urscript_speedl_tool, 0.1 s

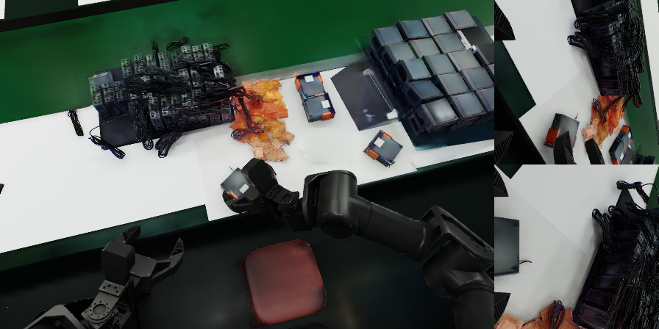R -31 831 300, -58 62 52, 67 0 75, 94. L -196 763 148, 24 56 79, 96 0 -29, 94. Camera 885, 0 92 38, 100 0 0

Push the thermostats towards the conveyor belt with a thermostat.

speedl(in_tool([-0.023, 0.011, 0.023, 0.00, 0.00, 0.00]), a=5) # right
rq_move(0) # right
speedl(in_tool([0.000, 0.000, 0.000, 0.00, 0.00, 0.00]), a=5) # left
rq_move(1) # left
